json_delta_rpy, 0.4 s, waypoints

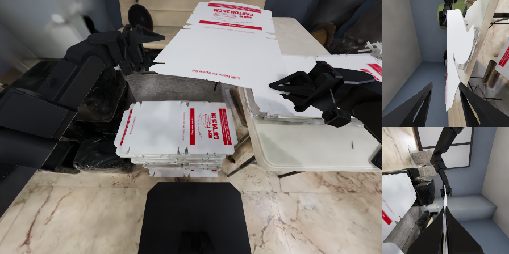R 443 -172 208, 3 100 2, 9 -2 100, 2. L 599 110 212, 9 -100 0, -3 0 -100, 52. Base. Camera 217 26 409, 50 0 -87, 0 -100 1

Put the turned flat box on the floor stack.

{"right": {"rotation": {"roll": 0.0, "pitch": 0.1, "yaw": 0.0}, "grip": 0.00}, "left": {"position": {"x": 108.7, "y": -31.6, "z": -4.6}, "rotation": {"roll": -1.3, "pitch": 1.1, "yaw": -10.3}, "grip": 0.54}, "base": {"forward": 0.1, "left": 0.0, "turn_left": -0.1}}
